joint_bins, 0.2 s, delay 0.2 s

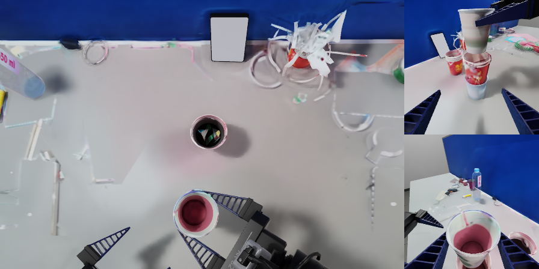R joints -1 -59 51 -146 11 19 -52, 237 22 243, 52 83 -21, 84 -54 -5, 69. L joints 34 66 -47 -126 40 -32 120, 160 114 157, 71 -68 -20, -69 -72 0, 102. Camera 299 5 857, 11 1 -99, 0 -100 -1

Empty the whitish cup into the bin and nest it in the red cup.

129 129 128 128 128 127 128 166 128 128 128 128 128 128 128 255
